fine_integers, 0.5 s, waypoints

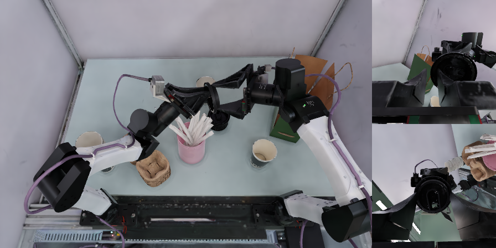R 258 -68 381, 40 87 -30, -35 -16 -92, 71. L 285 -28 367, 52 -72 46, -84 -33 43, 22. Camera -171 7 957, 50 3 -86, 1 -100 -3
25809,-6817,38094,-17674,6370,-1195,7078,28468,-2829,36731,11925,-2641,15012,2241

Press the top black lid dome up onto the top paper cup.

25882,-6918,38259,-17587,6351,-1287,6780,27913,-1463,36942,11869,-2568,15068,2204
